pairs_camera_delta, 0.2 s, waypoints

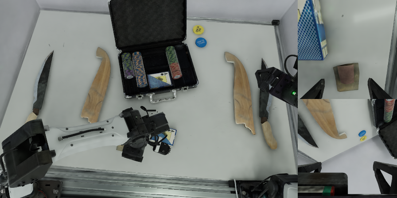R 375 -59 702, -15 -43 89, -88 -35 -32, 95. L -38 161 807, 0 38 92, -28 89 -37, 75. Camera 851, 0 -38 -92

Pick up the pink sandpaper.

R: position x=+0 y=+0 z=+0 | L: position x=-2 y=+2 z=+8 rotation rx=+0.0 ry=-1.9 rz=-4.3 grip=-27
